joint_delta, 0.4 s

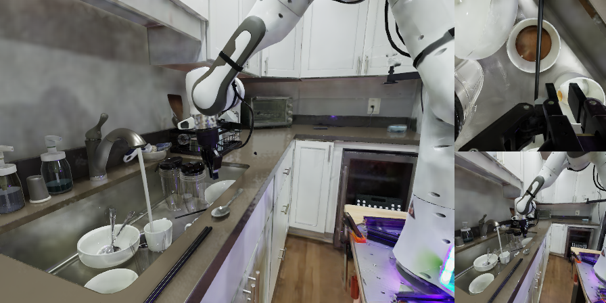R joints -14 24 0 -116 -10 136 -56, 560 -164 17, -10 -10 -99, -76 65 1, 18. Camera 239 534 278, 35 -91 -23, -93 -36 0

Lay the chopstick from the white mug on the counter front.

R518543479534468492544501
